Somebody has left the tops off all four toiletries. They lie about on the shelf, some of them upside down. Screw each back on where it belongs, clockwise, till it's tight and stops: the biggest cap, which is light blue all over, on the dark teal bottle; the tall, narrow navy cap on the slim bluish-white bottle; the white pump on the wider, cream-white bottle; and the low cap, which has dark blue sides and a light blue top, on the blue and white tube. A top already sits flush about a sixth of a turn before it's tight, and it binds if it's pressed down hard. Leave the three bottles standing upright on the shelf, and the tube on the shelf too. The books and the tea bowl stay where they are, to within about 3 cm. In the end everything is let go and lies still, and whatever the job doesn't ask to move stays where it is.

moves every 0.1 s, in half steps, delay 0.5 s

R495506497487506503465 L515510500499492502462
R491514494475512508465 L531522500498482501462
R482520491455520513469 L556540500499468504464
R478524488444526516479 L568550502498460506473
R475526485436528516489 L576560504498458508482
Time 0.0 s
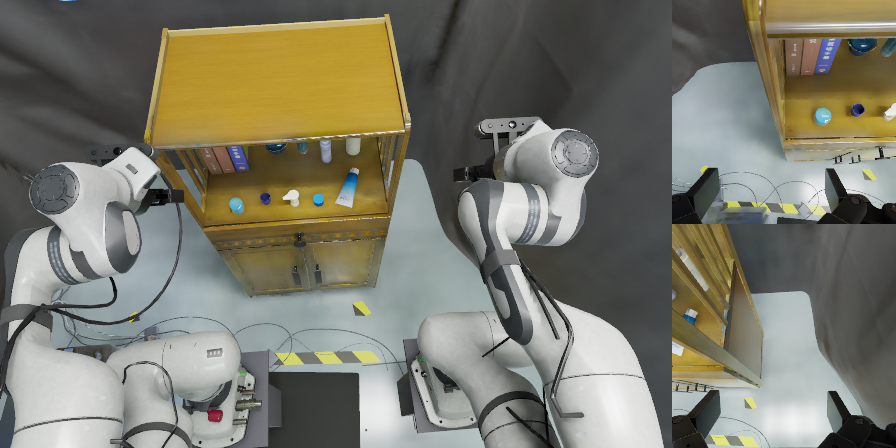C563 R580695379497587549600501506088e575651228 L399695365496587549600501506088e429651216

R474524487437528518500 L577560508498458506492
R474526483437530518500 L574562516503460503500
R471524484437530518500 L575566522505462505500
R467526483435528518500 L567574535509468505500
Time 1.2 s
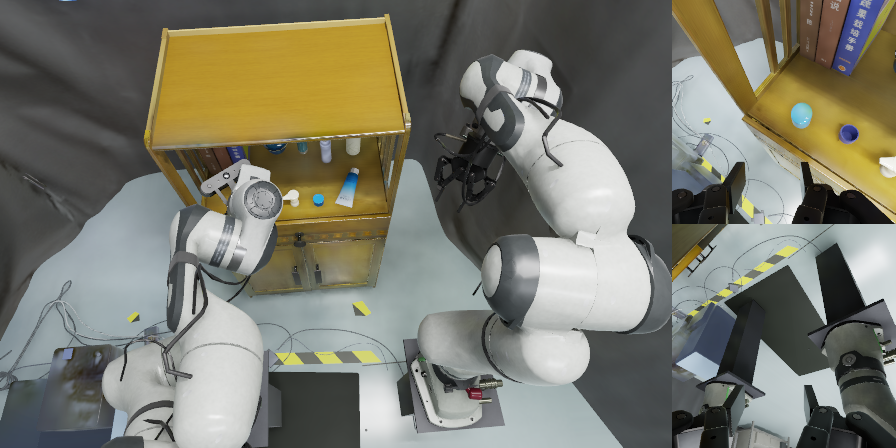C563 R564713368464577447583501444053e575625293 L435729375462583542577503564050e453645234

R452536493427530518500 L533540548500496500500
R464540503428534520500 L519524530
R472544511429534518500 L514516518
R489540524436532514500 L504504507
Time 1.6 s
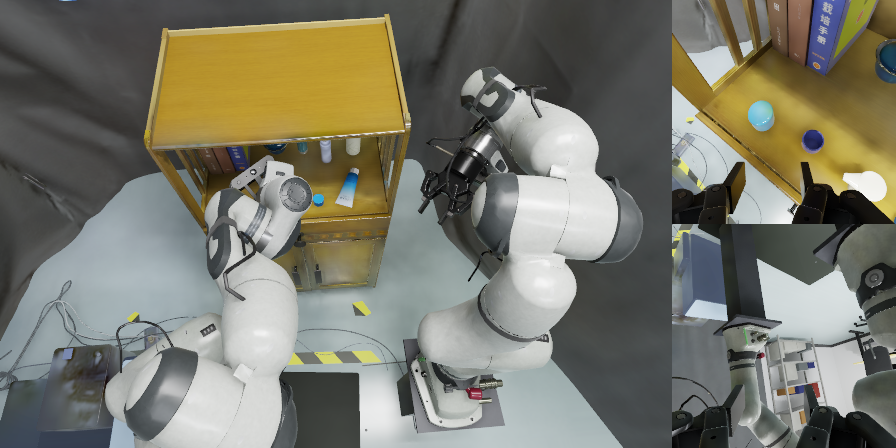C563 R554720363442536427571478433053e577630319 L445743390460581543573500568050e463640255

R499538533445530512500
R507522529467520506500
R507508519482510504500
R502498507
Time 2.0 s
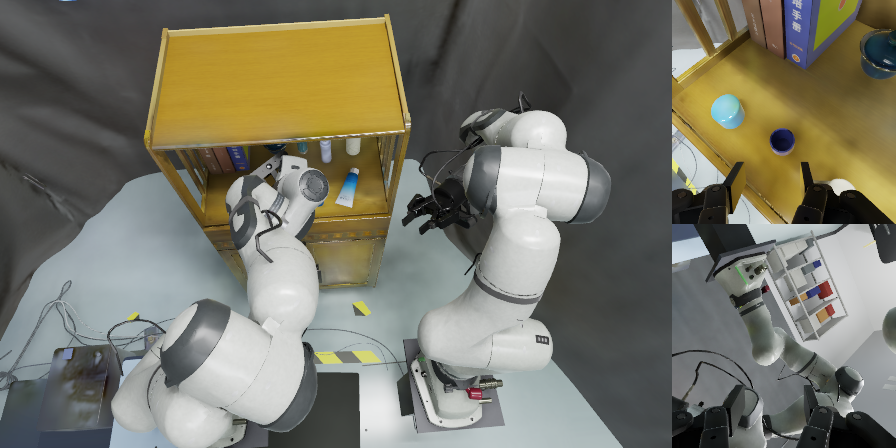C563 R545728362424489436561451437053e581643340 L450750398459581542572500570050e469641268

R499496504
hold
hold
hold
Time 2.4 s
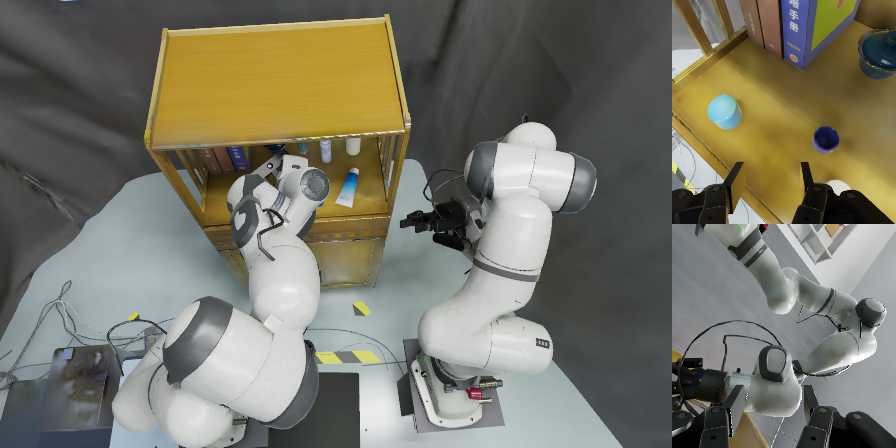C563 R545735366416465458554436446053e587656352 L451750399459581542571500570050e470641269

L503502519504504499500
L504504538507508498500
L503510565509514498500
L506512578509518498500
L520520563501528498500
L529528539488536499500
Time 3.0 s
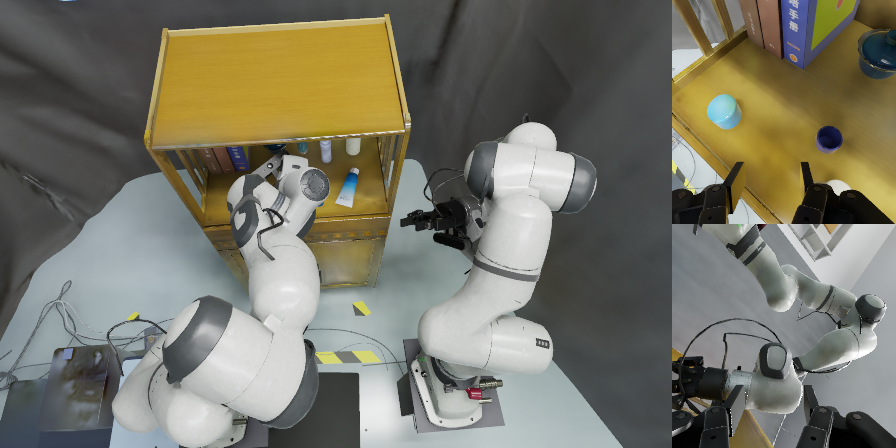C563 R545735367416464459554435446053e587656352 L451750399459581543572500570050e470641270

L520544520484526498500
L494558523487512501500
L486558521495504503500
L495542519
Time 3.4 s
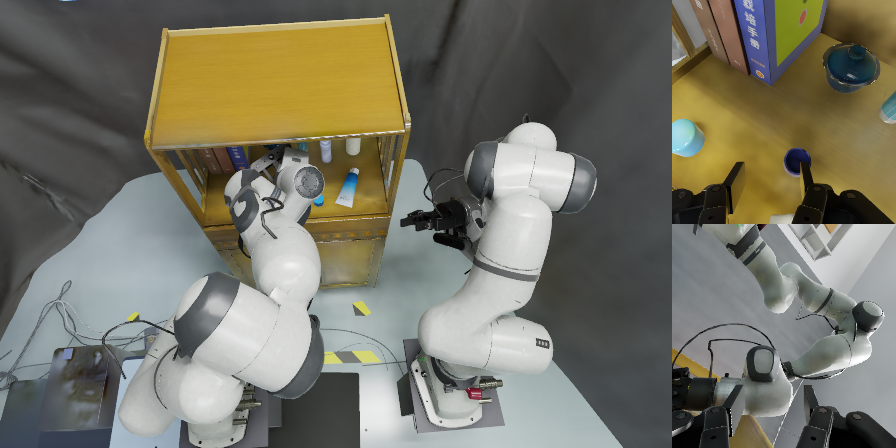C563 R545735367416464459554435446053e587656352 L453753413467578552581496558050e470642281

L496520514
L495512509
L497504505500500500460
L498502501499500502460
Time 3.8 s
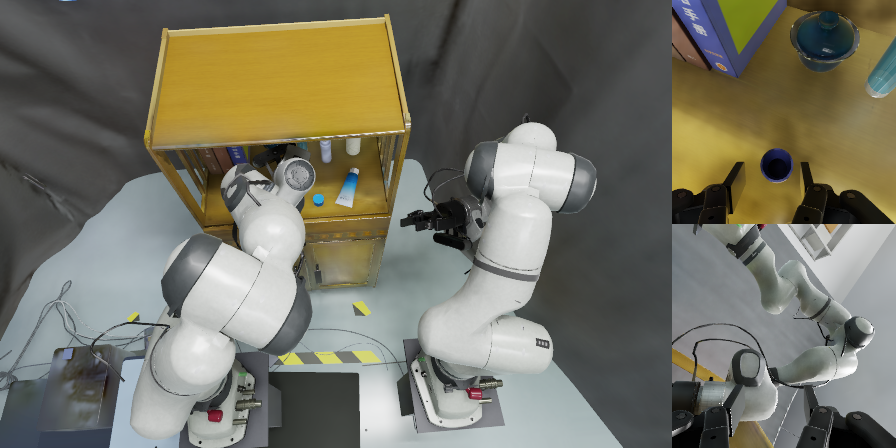C563 R545735367416464459554435447053e587656352 L454763417474583549588500548050e466640293

L498502499499500502460
L498502499499500502461
L498502499500500500469
L498502499500500500469
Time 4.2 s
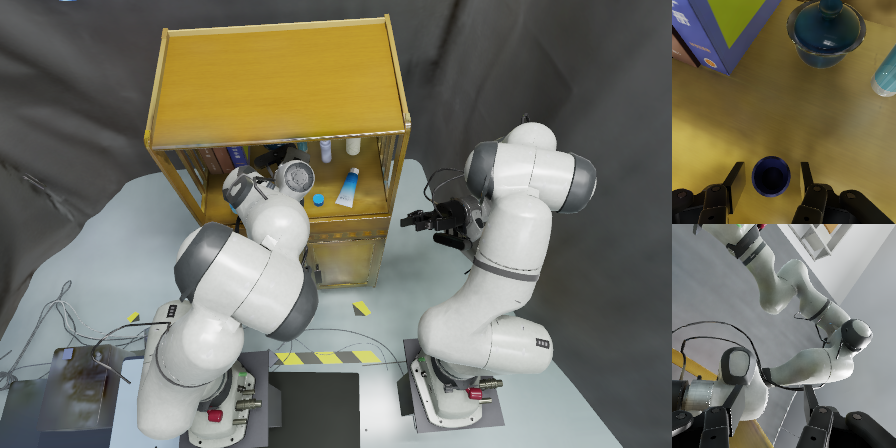C563 R545735367416464459554435447053e587656352 L454766419474583549588499548048e468643297

L498502499500500500469
hold
hold
hold
